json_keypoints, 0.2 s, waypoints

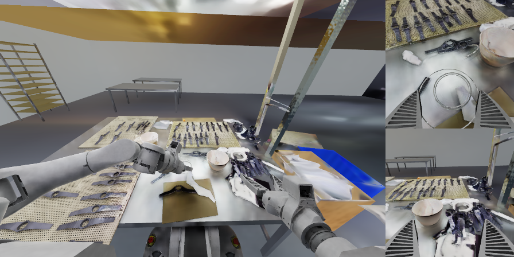R 213 -255 201, 93 1 -36, 0 -100 -2, 119. L 351 74 101, 60 -24 -76, -36 -93 1, 104. Base. Camera -120 25 613, 87 -1 -49, 1 -100 3
{"right": {"points": [101.0, -255.9, 244.5, 212.7, -185.1, 202.7, 213.3, -324.2, 200.3]}, "left": {"points": [278.9, 102.8, 193.0, 328.3, 16.2, 101.9, 373.2, 131.6, 100.8]}, "base": [0.0, 0.0, 0.000]}

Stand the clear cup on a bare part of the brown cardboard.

{"right": {"points": [100.9, -255.8, 244.7, 212.7, -185.1, 203.0, 213.3, -324.2, 200.6]}, "left": {"points": [178.4, 110.6, 202.2, 204.3, 15.0, 111.3, 277.4, 111.6, 111.3]}}
